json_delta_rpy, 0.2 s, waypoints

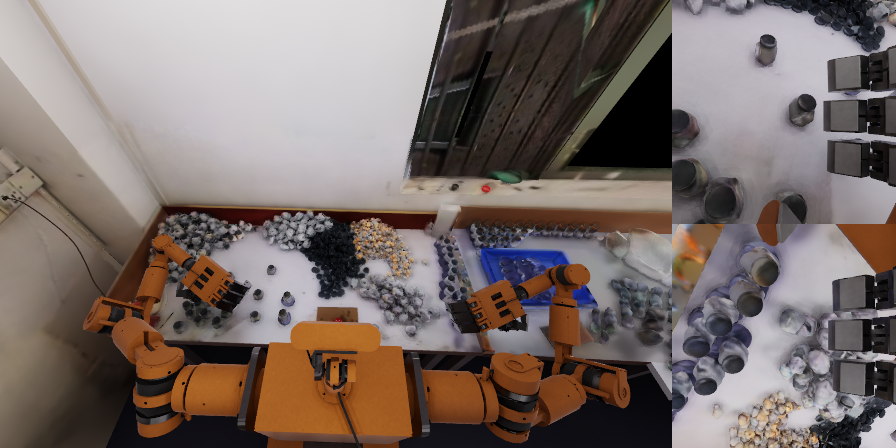R 296 -501 137, 42 -11 -90, -44 -89 -10, 58, tips -134 -48 135, -160 -116 132, -136 -143 130, -112 -169 117. L 363 446 115, 41 8 -91, 22 -97 1, 53, tips -133 59 130, -147 119 128, -122 145 128, -97 169 116. Camera -122 -3 1133, 65 1 -76, 3 -100 1

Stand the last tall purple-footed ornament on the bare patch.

{"right": {"position": {"x": 3.2, "y": -1.2, "z": -3.5}, "rotation": {"roll": -0.1, "pitch": 0.1, "yaw": 0.0}, "grip": 0.50, "thumb": {"thumb_x": -0.6, "thumb_y": -0.5, "thumb_z": -0.6}, "index": {"index_x": 0.3, "index_y": 0.2, "index_z": 0.1}, "middle": {"middle_x": 0.4, "middle_y": 0.3, "middle_z": 0.1}, "ring": {"ring_x": -0.3, "ring_y": -0.2, "ring_z": 0.0}}, "left": {"thumb": {"thumb_x": 0.2, "thumb_y": 0.0, "thumb_z": 0.1}, "index": {"index_x": 0.5, "index_y": -0.5, "index_z": -0.1}, "middle": {"middle_x": -0.6, "middle_y": 0.6, "middle_z": -0.1}, "ring": {"ring_x": 0.5, "ring_y": -0.6, "ring_z": -0.1}}}
